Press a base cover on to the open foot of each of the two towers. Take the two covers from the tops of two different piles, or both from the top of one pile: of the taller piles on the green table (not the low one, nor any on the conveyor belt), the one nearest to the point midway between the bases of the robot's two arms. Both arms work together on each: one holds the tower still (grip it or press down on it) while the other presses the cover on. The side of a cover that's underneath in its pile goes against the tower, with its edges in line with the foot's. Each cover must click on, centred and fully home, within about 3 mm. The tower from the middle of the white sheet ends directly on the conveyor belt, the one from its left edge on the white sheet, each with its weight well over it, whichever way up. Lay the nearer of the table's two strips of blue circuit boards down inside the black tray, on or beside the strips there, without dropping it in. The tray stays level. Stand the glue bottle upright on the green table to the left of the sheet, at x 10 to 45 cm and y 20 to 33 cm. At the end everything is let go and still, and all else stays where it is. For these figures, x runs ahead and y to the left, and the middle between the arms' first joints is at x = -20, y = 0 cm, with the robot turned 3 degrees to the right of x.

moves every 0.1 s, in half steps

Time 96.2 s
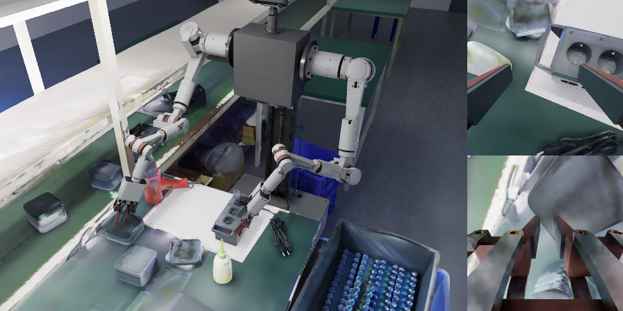C534 R388771531458589483583545532018e441718628 L501761516448586503510503599077e610731553

R491500482501502497489 L502504483500494509500
R489506479502502499489e480478483 L503504480500492509500
R486508478500502500494 L503506480500492509500
R485506476 L502504478500492509500
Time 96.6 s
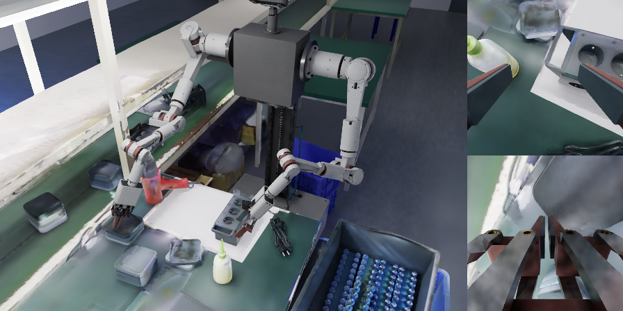C534 R386773526459590484584544532004e438713624 L501762511442582500504504600077e613733556

R489508479502502499500 L502504478500492509500
R492504484 L501504484499494507500
R492508489500500500496 L502506483500492509500
R495516491 L501506477499490512500
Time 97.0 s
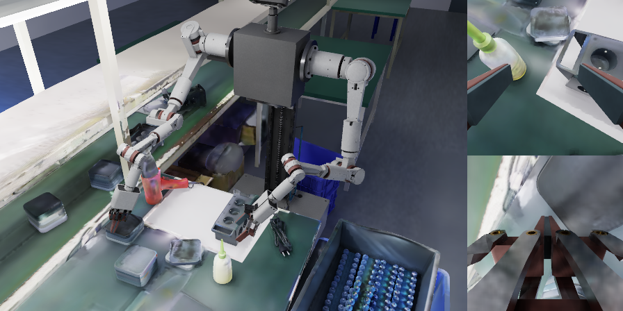C534 R384775523459590485584544531000e436709621 L501763507436577496498504600077e616735559

R496516493 L502508474501490511500
R495516491 L502506474502490512500
R496512493 L503506480500494509500
R498508501 L501508481499494507500
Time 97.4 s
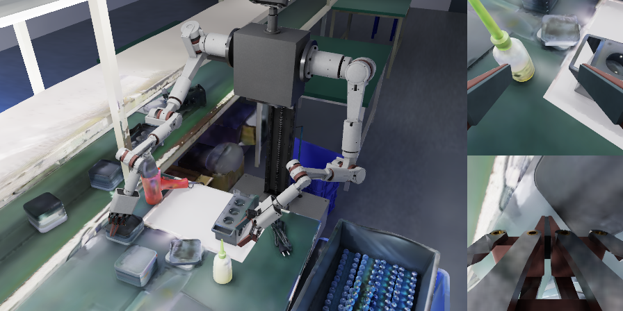C534 R383778522459590485584544531000e435707619 L501763502431572492492503600077e618736563

R501510506 L499506476499490512500
R503510505 L500510475500490513500
R504512507 L500510475501490511500
R503508505 L501508481501492506500
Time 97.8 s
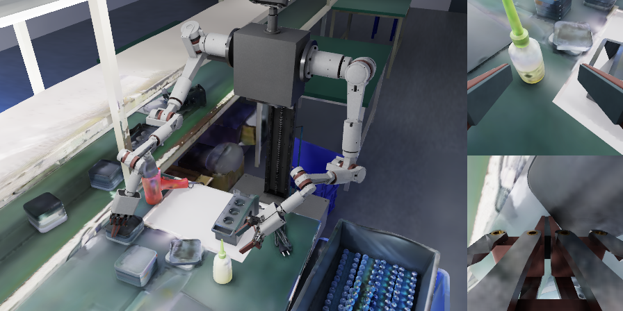C534 R384780523459590485584543531000e436709621 L502765495426565486483503599077e620738567

R507504512 L500506482500492509500
R508500519 L499508476499490512500
R509502520 L499510476501490511500
R509500520 L499510476501490511500
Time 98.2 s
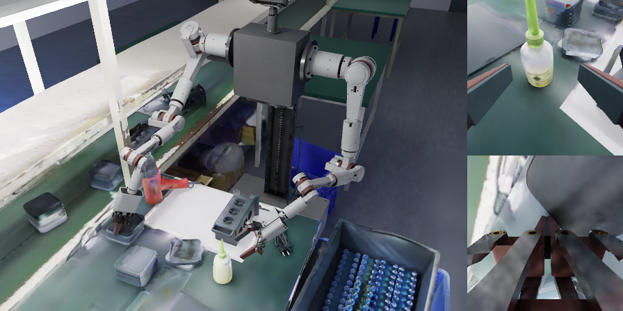C534 R385780526459590484585544530000e437713624 L501766490422559480476501597077e620740570

R508500516 L500508482500492509500
R506490506500500500514 L502506495
R502478499500500500505
R501472497
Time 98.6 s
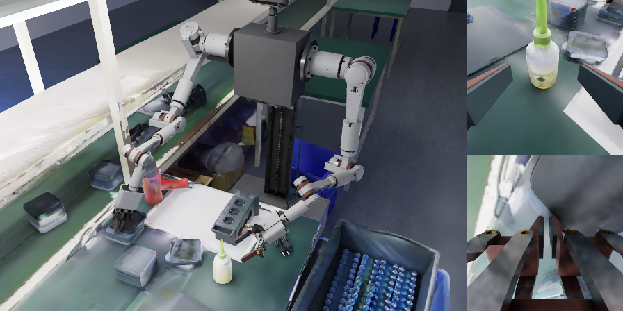C534 R386778528459590485585543530004e438715625 L501767488421557478474500596077e620741572

R501472497
R499480498
R509488509499496503521
R517492518499494503522
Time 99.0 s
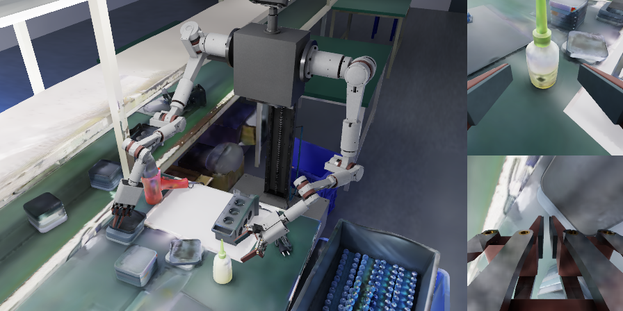C534 R386772528458589483584545531007e438715625 L501767488421557478474500596077e620741572

R517498520499496503514
R517498520498496505500
R518496522498494505500
R520498521500494504500
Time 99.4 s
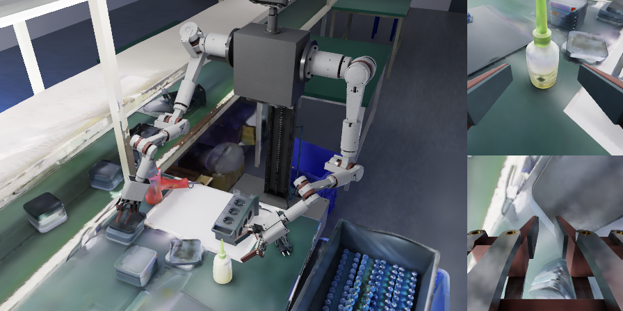C534 R390772533456588481581548533021e441722631 L501767488421557478474500596077e620741572

R516498517
R514498518499496503521
R516496521498494505521
R518498522498494505513e499524532
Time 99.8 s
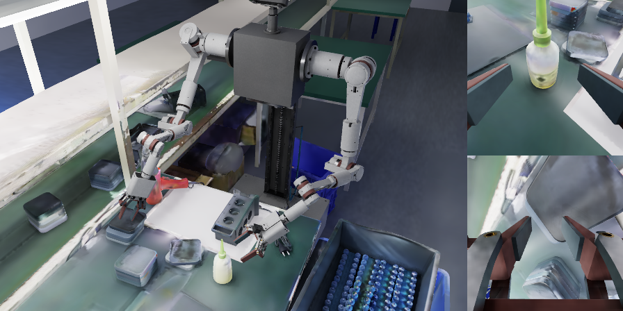C534 R394771536454586479579550536040e444726636 L501767488421557478474500596077e620741572

R517500520498494505500e498522530
R514498522498496505500
R518498522497496504500
R518498522498494505500
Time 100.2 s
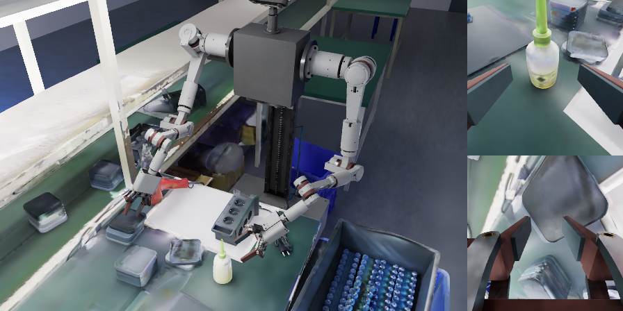C534 R398770541452584475575554538041e445731643 L501767488421557478474500596077e620741572

R510500515
R510500515499496503516
R513498520497494504516
R516500521496494505510
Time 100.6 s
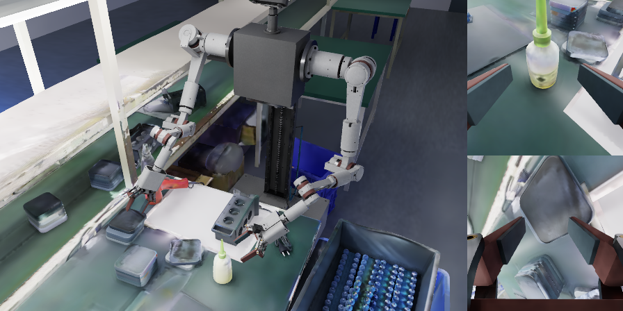C534 R401770545450582472572557540055e446735648 L501767488421557478474500596077e620741572

R515500519497494504500
R512500518499496503500
R508498516497496504500
R509498513497496504500
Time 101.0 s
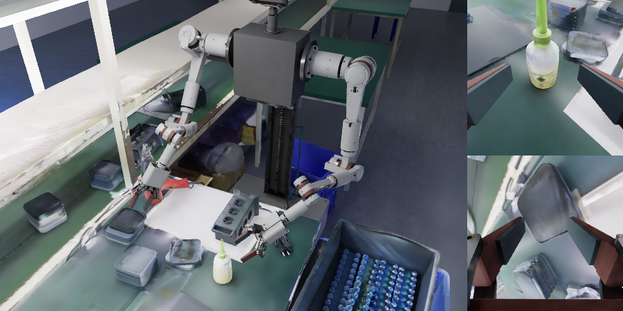C534 R403769549449580469569559541056e448738654 L501767488421557478474500596077e620741572

R509500513499496503500
R508500511
R506500511499498503500
R506500508497496504500
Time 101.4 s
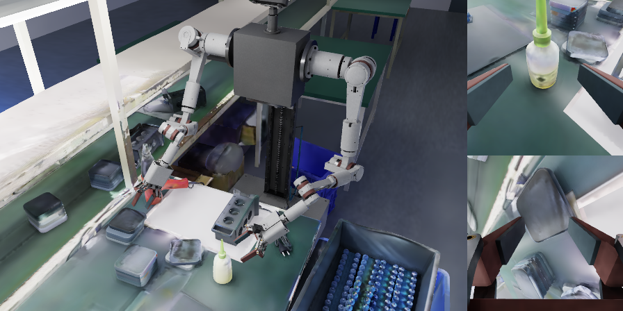C534 R405769551448579467567561542056e448739657 L501767488421557478474500596077e620741572

R506502506
R503504505500500500522
R503504505500500500522
R503504505501498502514
